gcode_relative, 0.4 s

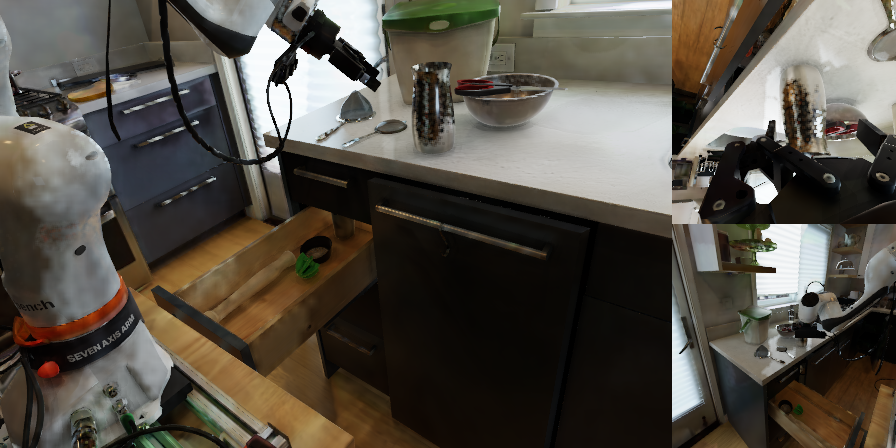R 613 -33 144, 43 -58 -69, 79 61 -2, 88. Camera -87 -564 360, 61 61 -51, 65 -75 -13

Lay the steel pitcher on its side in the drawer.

G91 G1 X0.3 Y-1.7 Z0.2 A-1.0 B-1.0 C-0.5 S88.4
